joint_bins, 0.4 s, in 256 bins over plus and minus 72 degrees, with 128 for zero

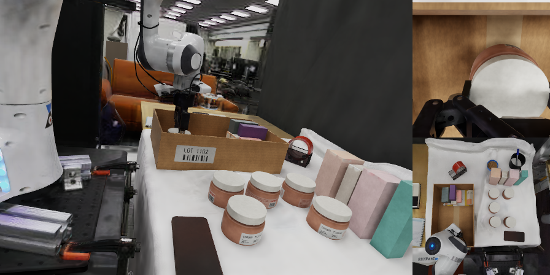R joints 38 28 7 -132 -13 160 54, 359 367 66, 0 -1 -100, 0 100 -1, 84. Camera 183 -450 347, 31 90 -31, 95 -27 19

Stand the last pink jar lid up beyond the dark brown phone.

122 103 134 122 138 110 119 124
